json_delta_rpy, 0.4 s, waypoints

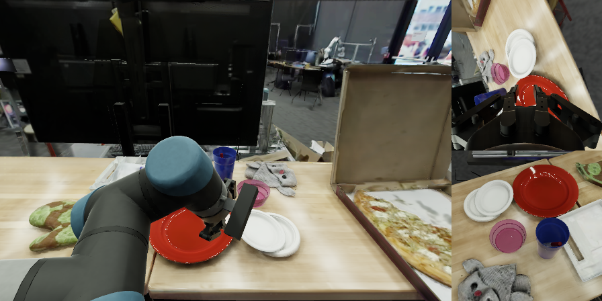R 372 -119 154, 58 -5 -82, -81 10 -58, 32. Camera 2 -239 535, 84 29 -47, 35 -94 4

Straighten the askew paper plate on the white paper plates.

{"arm": {"position": {"x": 13.6, "y": -37.0, "z": -57.0}, "rotation": {"roll": 7.1, "pitch": -11.4, "yaw": -19.9}}}
